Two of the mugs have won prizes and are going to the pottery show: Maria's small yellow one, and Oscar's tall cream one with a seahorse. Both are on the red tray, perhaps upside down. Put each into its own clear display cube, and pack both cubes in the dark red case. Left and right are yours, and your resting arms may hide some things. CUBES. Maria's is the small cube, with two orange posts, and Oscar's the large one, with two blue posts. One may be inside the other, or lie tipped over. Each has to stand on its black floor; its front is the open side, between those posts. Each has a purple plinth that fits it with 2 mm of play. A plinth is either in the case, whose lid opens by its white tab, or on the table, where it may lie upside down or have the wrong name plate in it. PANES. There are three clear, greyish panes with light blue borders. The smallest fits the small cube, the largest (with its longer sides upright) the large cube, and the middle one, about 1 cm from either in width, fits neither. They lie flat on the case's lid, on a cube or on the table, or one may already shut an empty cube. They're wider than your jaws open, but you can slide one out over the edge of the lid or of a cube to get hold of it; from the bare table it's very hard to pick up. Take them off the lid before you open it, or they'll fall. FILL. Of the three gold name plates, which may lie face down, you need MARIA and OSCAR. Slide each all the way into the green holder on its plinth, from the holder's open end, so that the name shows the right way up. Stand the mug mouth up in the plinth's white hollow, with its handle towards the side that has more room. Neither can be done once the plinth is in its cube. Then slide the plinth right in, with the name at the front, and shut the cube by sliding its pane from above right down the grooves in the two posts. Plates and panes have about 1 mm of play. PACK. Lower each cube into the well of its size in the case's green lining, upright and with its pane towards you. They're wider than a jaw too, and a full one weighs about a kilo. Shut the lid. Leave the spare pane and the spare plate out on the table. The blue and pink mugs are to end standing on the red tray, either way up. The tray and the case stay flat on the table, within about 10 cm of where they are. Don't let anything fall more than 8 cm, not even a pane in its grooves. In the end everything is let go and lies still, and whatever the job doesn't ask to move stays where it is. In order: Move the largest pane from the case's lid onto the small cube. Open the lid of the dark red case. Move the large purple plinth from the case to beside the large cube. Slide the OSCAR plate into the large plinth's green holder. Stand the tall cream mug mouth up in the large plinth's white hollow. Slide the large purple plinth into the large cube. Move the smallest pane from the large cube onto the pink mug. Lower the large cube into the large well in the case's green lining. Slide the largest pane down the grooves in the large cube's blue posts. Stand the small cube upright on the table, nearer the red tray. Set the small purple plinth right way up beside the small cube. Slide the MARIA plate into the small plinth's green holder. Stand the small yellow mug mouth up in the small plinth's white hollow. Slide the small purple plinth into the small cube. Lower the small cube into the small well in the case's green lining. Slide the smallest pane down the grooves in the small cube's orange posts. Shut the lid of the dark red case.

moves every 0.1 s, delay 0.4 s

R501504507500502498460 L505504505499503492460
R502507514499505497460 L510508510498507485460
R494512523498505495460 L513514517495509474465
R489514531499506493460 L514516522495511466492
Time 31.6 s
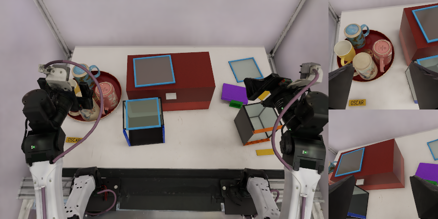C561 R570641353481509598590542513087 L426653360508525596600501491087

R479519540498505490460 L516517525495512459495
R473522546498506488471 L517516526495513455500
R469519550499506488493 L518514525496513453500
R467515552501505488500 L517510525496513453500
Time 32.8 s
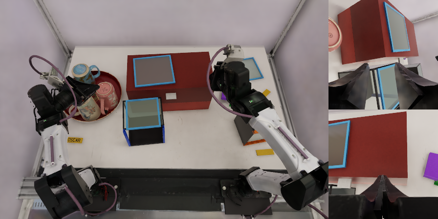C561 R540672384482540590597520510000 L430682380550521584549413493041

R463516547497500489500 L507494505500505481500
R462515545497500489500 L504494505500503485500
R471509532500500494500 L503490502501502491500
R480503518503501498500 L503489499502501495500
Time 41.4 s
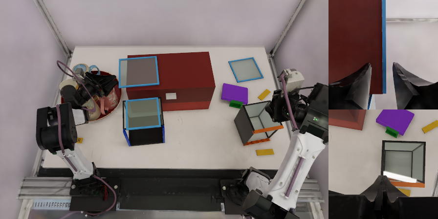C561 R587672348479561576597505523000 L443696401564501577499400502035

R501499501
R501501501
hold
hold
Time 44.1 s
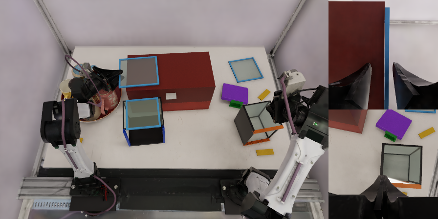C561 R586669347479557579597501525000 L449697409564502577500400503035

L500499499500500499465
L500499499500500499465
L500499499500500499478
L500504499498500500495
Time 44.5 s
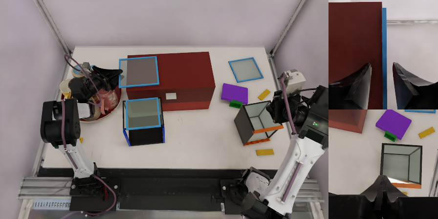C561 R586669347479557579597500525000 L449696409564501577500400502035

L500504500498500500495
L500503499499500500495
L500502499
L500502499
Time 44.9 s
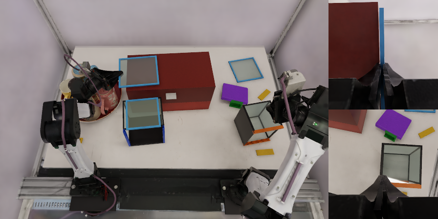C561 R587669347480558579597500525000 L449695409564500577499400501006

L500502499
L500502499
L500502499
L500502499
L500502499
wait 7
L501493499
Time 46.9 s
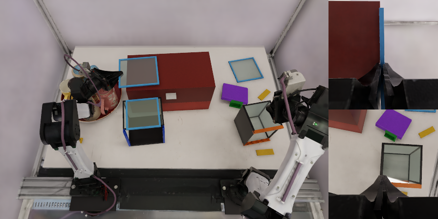C561 R586669347479558579597501525000 L450694408564504577499400505006

L557459479504499499495
L554474476502496498495
L553482473502494498495
L551488470502493497495
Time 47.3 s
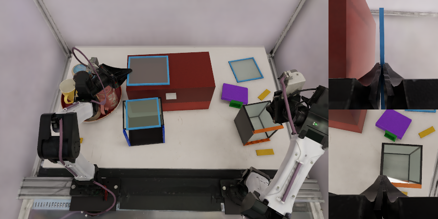C561 R586669347479558579597501525000 L464683403569505572501400507006

L551485470503493496495
L550479472506492494495
L552474474506492493495
L554471476507492492495
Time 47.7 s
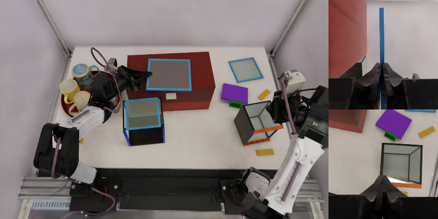C561 R586669347479558579597501525000 L485678392572506569502400506006

L556472478507492491495
L558475480507493491495
L562478485506494490495
L564475488507494489495
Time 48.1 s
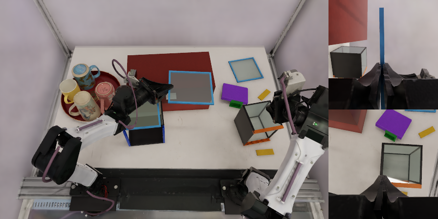C561 R586669347479558579597501525000 L506681379573508568503400507006

L566475492508495487495
L567477494508496486495
L568483498507498486495
L567488501506498487495
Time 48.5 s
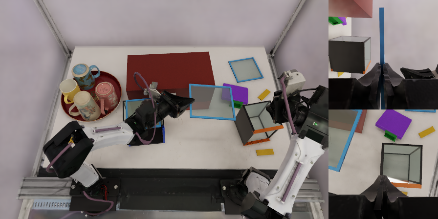C561 R586669347479558579597501525000 L529689366573512567508401508006

L567490503505499487495
L568491503505500487495
L563489501505500486495
L558488501505501485495
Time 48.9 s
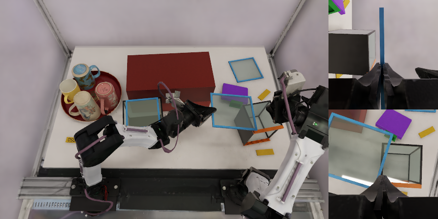C561 R586669347479558579597501525000 L548696362574511566509401507006

L539490500504500487495
L523491501503500489495
L510496503502499493495
L506501503501499496495
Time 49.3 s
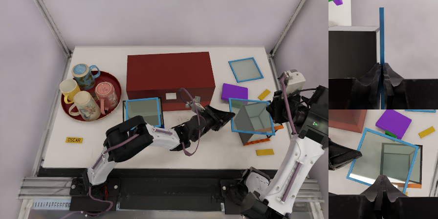C561 R586669347479558579597501525000 L568705362575508565507400505006

L506500503501499497495
L505499503
L505498503
L505497503
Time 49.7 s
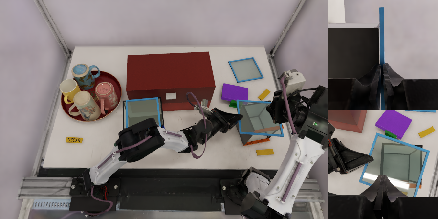C561 R586669347479558579597501525000 L574707361576502565501400502006

L505497503
L505497503
L505497503
L504497502
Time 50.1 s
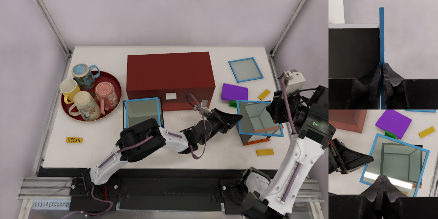C561 R586669347479558579597501525000 L574708361576501565500400502006

L502497501
L501497500
L500497500
L500497500
L500498500
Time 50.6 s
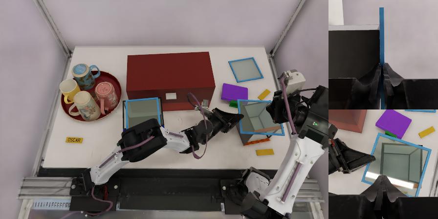C561 R586669347479558579597501525000 L576708362575501566499400502006

L500498500
L500497500
L500498500
L500498500
L500498500
L500498500
L500498500
L500498500
L500498500
L500498500
L500498500
hold
L500498500500501500525
L500498500500501500525
L500499500500500500522
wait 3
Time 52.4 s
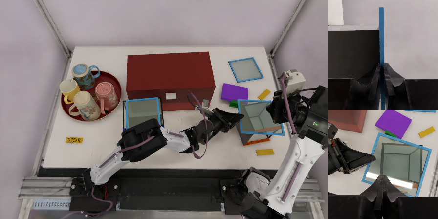C561 R586669347479558579597501525000 L576708362575501566499400502018

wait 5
L493489501500501498530
L486478502502502496530
L477481501501502497522
L470484498501502498500
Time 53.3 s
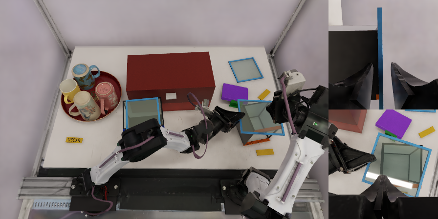C561 R586669347479558579597501525000 L576707362575500566499400502030

L461497499500499508500
L455511499498497518500
L460507493498496530500
L467501489500496538500
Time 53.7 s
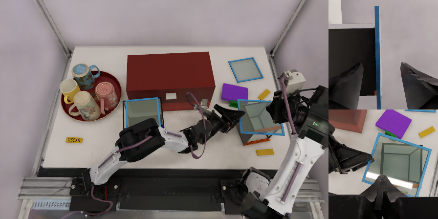C561 R586669347479558579597501525000 L573706361576501565499400502060

L468497489501496543500
L464503490501497546500
L456510496498498548500
L446516503496499550500
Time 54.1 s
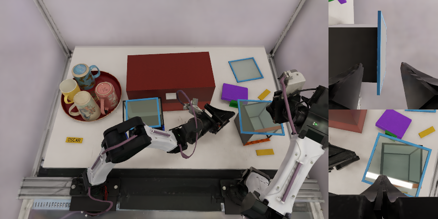C561 R586669347479558579597501525000 L562704360574512566512401504060

L432518509494501551500
L423516512492503552500
L414518517491504554500
L412520516489505556500
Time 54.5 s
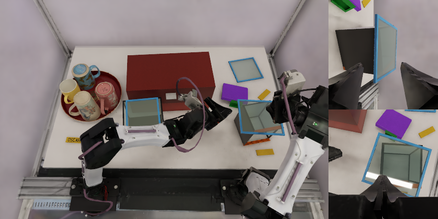C561 R586669347479558579597501525000 L554695358565534568543410504060

L409517513489505557500
L406514513488504558500
L411514516489503556500
L414513519490503554500
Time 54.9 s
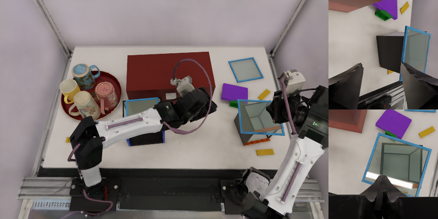C561 R586669347479558579597501525000 L537692364546560566575434508060

L435522521493502542500
L456528522496502530500
L474534514496502521500
L487533508497503515500
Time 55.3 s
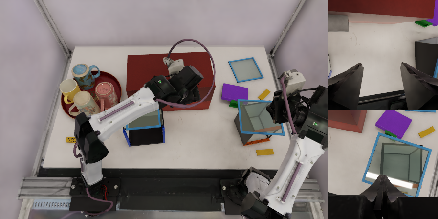C561 R586669347479558579597501525000 L517686371520576562595469509060

L491528504497502512500
L491525503498501510500
L493520504499500508500
L493519504499500508500
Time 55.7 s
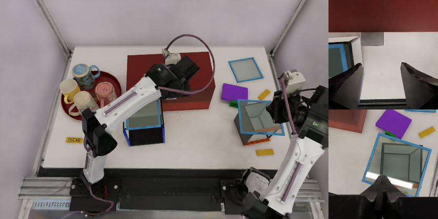C561 R586669347479558579597501525000 L507688377503581559599490508060

L493517504499499507500
L493516504499499507500
L493516503499499507500
L495514503499499506500
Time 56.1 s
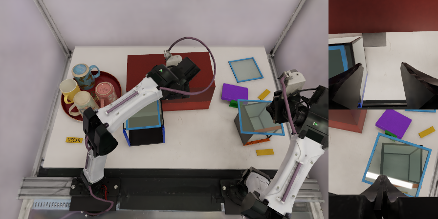C561 R586669347479558579597501525000 L507691377502581558600493506060

L496508502499500504500
L498502501
L498498500
L498497500
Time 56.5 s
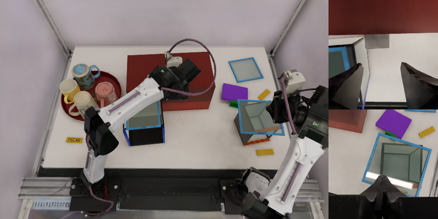C561 R586669347479558579597501525000 L506693377499581558600497506060

L498497500
L499497499
L499497499
L500497498
